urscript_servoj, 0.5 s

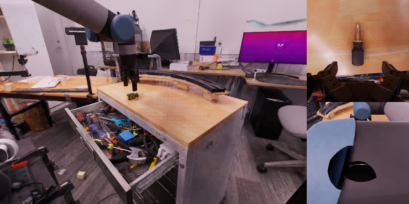R joints -181 -76 102 -117 -90 3, 557 123 65, 0 0 -100, -7 -100 0, 85. Camera 203 -488 296, 58 71 -41, 77 -64 -1
servoj([-3.1619, -1.3231, 1.7882, -2.0357, -1.5681, 0.0517])
rq_move(0)

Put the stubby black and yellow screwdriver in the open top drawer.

servoj([-3.1558, -1.2867, 1.8032, -2.0869, -1.5680, 0.0732])
rq_move(53)
